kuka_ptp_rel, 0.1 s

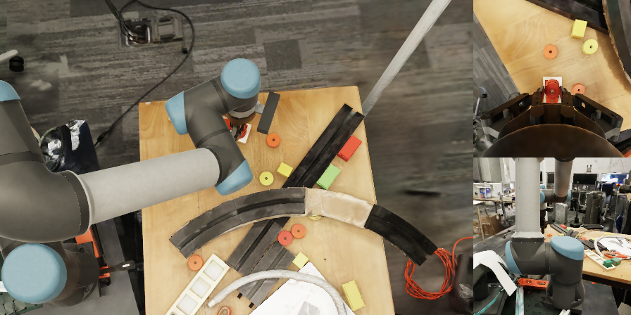R joints -166 -71 111 -130 -90 46, 490 264 63, 0 0 -100, -52 -85 0, 34. Camera 394 -101 1181, 6 25 -97, 98 -22 0

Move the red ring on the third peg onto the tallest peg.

PTP_REL {A1 -0.02, A2 0.09, A3 0.02, A4 -0.11, A5 0.00, A6 -0.02}
GRIP(0.2)
